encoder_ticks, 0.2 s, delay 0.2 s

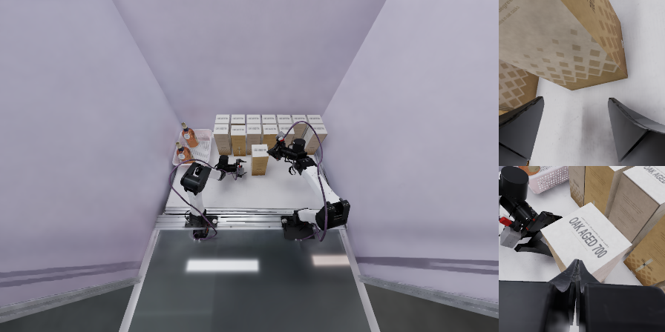R joints 13 73 64 -10 -40 -12, 345 -114 295, 55 80 -25, 82 -57 -1, 0. L joints -22 112 46 41 53 55, 371 29 68, 21 -94 -25, -83 -4 -56, 75. Camera -165 11 956, 53 -1 -85, 0 -100 1
2199,2881,2781,1930,1593,1912,0,1799,3318,2575,2511,2648,2673,75

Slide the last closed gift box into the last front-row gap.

2168,2787,2699,1912,1620,1920,15,1748,3343,2612,2526,2629,2648,75
